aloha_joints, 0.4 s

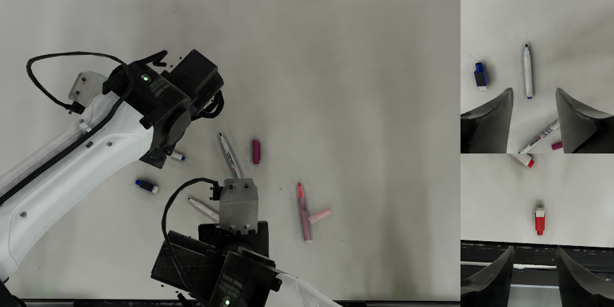R joints 70 98 68 -55 11 66, 106 -19 71, 21 2 -98, 6 -100 -1, 44. L joints -39 116 89 -70 -25 -108, 313 109 72, 19 38 -90, 93 -38 4, 45. Camera 163 -14 736, 18 0 -98, 1 -100 0
[-0.676, 2.021, 1.558, -1.219, -0.436, -1.878, 0.53, 1.219, 1.714, 1.181, -0.962, 0.191, 1.146, 0.52]

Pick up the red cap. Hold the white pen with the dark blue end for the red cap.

[-0.683, 2.029, 1.562, -1.272, -0.471, -1.892, 0.52, 1.221, 1.720, 1.190, -0.979, 0.196, 1.152, 0.52]
